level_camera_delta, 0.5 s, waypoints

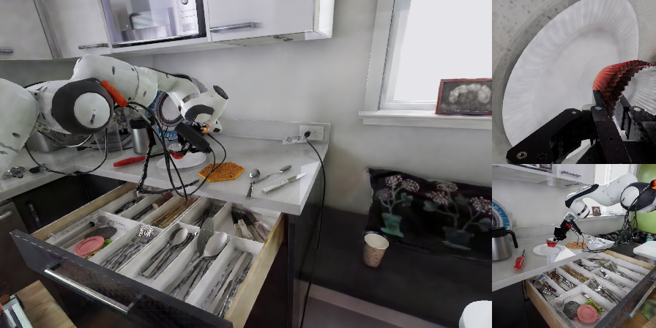R -296 346 1012, -59 74 32, -75 -65 14, 17. Camera 412, -2 39 92, 100 6 0

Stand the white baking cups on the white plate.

R505526521493506475501
